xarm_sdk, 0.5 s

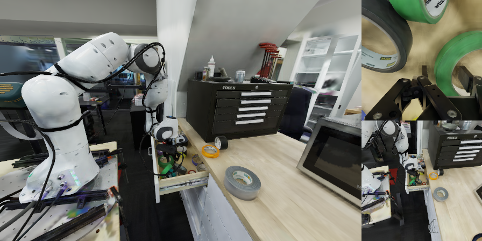R 462 117 -139, 0 -1 -100, -61 79 -1, 46. Camera 177 -538 457, 44 82 -36, 89 -46 3
arm.set_servo_cartesian([462.5, 117.1, -138.8, -179.7, -0.5, -142.2])
arm.set_gripper_position(469)

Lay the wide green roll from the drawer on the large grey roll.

arm.set_servo_cartesian([463.5, 116.8, -138.8, -180.3, -0.2, -142.3])
arm.set_gripper_position(384)
